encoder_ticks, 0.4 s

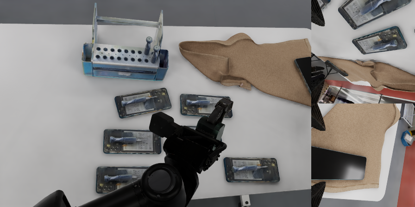R joints -27 -47 10 -58 -20 29 43, 569 -515 56, 64 26 -72, 35 -94 -2, 94. L joints -28 26 -64 -118 138 -35 40, 422 -124 131, 49 -64 -59, 67 -16 72, 94. Camera 152 207 889, 38 -16 -91, -6 -99 15
1736,1512,2166,1387,1825,2380,2541,94,1733,2343,1315,710,3618,1649,2502,94

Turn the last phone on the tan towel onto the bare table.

1730,1530,2153,1378,1824,2428,2481,94,1745,2363,1305,711,3601,1689,2445,94
